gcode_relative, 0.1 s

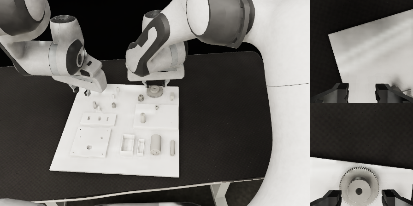R 614 -57 46, 0 0 -100, 0 -100 0, 50. L 594 210 49, -1 0 -100, -43 -90 0, 33. Camera -122 3 726, 69 -5 -73, -7 -100 0

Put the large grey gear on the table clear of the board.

T1 G91 G1 X-0.5 Y0.9 Z-3.0 A0.0 B0.0 C0.0 S52.8
T2 G91 G1 X0.0 Y0.0 Z0.0 A0.0 B0.0 C0.0 S34.4
